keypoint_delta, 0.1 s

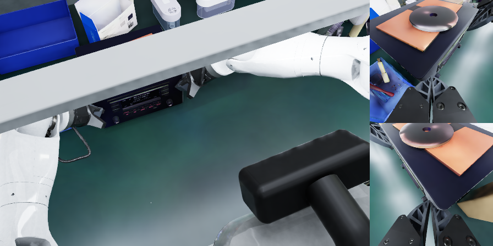R -14 845 592, -60 79 13, 24 2 97, 0. L -234 838 507, 33 77 54, 86 -1 -51, 0. Camera 951, 0 87 49, 100 0 0

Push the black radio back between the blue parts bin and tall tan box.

R497491509498497506498496506 L499495505502498501494498505
